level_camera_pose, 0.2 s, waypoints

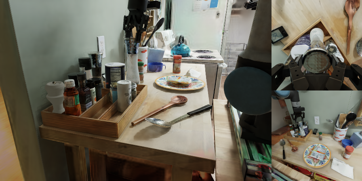R -13 55 776, -16 98 -13, 59 -1 -81, 61. Camera 311, 0 34 94, 100 0 0
R497514444484598487559499419061

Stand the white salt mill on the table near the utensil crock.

R500509456484598488559500419021
